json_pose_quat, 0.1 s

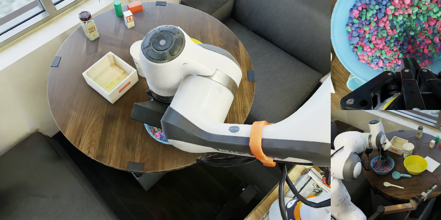R 494 116 83, 12 -18 -98, 87 50 1, 6. Camera 264 332 666, 35 -30 -89, -64 -77 0
{"arm": {"position": [0.494, 0.116, 0.083], "rotation": [0.095, 0.498, 0.860, -0.049], "gripper": 0.006}}

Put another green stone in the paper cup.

{"arm": {"position": [0.495, 0.118, 0.085], "rotation": [0.090, 0.495, 0.863, -0.050], "gripper": 0.000}}
